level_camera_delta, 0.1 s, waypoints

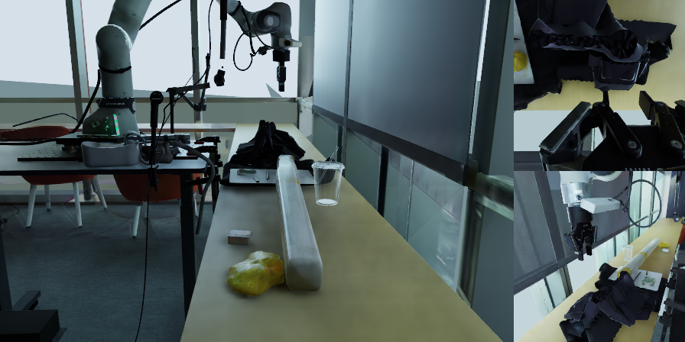R 105 45 1836, 1 100 1, -4 -1 100, 46. Camera 365, 0 22 98, 100 0 0

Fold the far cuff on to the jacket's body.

R505508491499503502501
